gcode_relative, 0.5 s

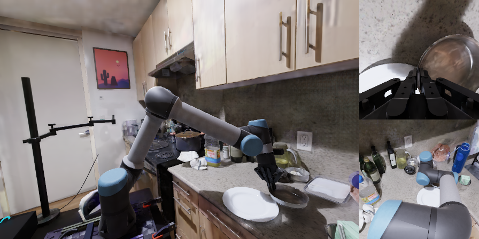R 638 -273 77, 2 -22 -98, 8 -97 22, 3. Camera 22 -658 468, 42 90 -10, 90 -43 -6

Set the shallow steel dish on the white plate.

G91 G1 X-63.0 Y52.4 Z-6.6 A0.2 B0.0 C-0.1 S0.1
